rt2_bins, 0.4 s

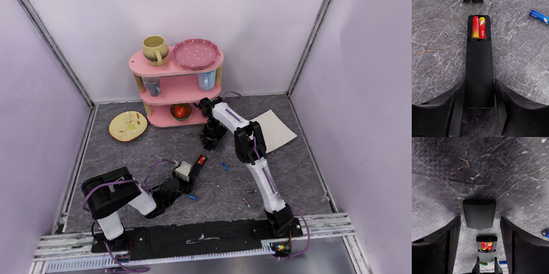R 412 -76 16, -1 0 -100, -58 -81 1, 53. L 244 24 25, 79 -52 -32, -55 -83 0, 38. Camera -176 -25 925, 57 -3 -82, -7 -100 -1

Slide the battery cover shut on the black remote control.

0 128 128 128 128 128 128 93 128 128 128 128 128 128 255
